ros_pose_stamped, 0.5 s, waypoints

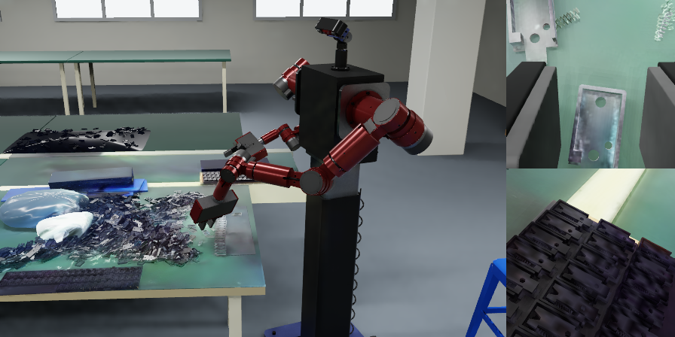R 280 -428 94, 91 2 -41, 14 -95 28, 78. L 530 47 35, 16 -51 -84, -96 -29 0, 24. Camera 953 1674 855, -33 -88 -34, -94 35 0
right_pose: {position: {x: 0.2801, y: -0.4280, z: 0.0943}, orientation: {x: 0.827, y: 0.138, z: 0.539, w: 0.079}}
right_gripper: {position: 0.0776}
left_pose: {position: {x: 0.5296, y: 0.0473, z: 0.0352}, orientation: {x: 0.772, y: -0.570, z: 0.226, w: 0.166}}
left_gripper: {position: 0.0242}

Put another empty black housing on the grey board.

left_pose: {position: {x: 0.5321, y: 0.0350, z: 0.0163}, orientation: {x: 0.782, y: -0.567, z: 0.211, w: 0.151}}
left_gripper: {position: 0.0241}
